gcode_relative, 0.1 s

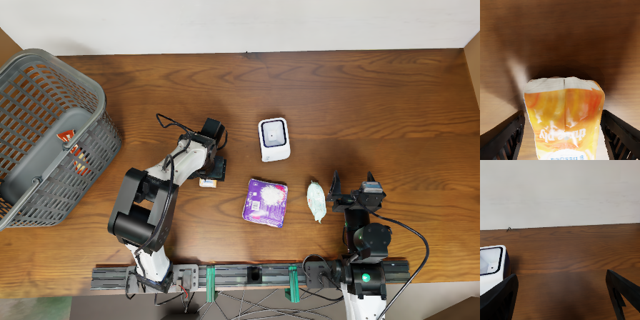R 242 -261 184, 99 -7 -9, -7 -100 2, 81. L 301 127 19, -2 1 -100, -7 -100 0, 68. Camera 39 30 944, 32 0 -95, -2 -100 0

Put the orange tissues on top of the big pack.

T1 G91 G1 X0.0 Y0.0 Z0.0 A0.0 B0.0 C0.0 S80.2
T2 G91 G1 X0.0 Y0.0 Z0.0 A0.0 B0.0 C0.0 S63.8
